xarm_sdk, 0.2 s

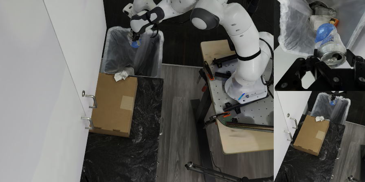R 520 -413 51, 17 0 -99, -5 100 0, 65. Camera 624 741 1714, -5 -43 -90, -99 11 0
arm.set_servo_cartesian([520.0, -412.9, 51.3, -179.7, 9.8, -177.1])
arm.set_gripper_position(629)

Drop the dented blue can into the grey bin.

arm.set_servo_cartesian([517.3, -411.2, 52.0, -179.8, 9.7, -177.1])
arm.set_gripper_position(621)
